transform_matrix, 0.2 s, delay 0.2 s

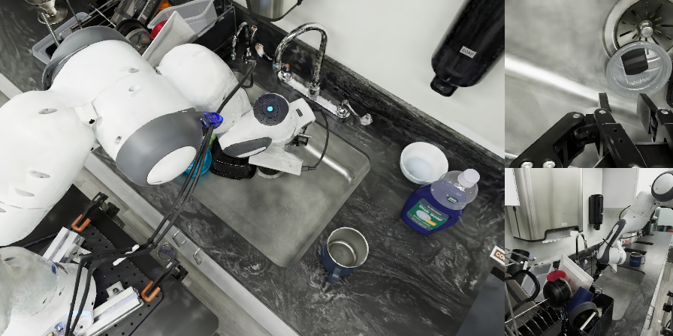R 669 -98 -42, 37 7 -93, -38 92 -8, 33. Camera 176 -387 899, 34 29 -89, 64 -77 0
matrix: -0.851 -0.377 0.366 0.669 -0.377 0.923 0.074 -0.098 -0.366 -0.075 -0.928 -0.042; gripper: 0.033

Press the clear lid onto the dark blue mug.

matrix: -0.874 -0.342 0.345 0.666 -0.339 0.938 0.069 -0.104 -0.347 -0.057 -0.936 -0.053
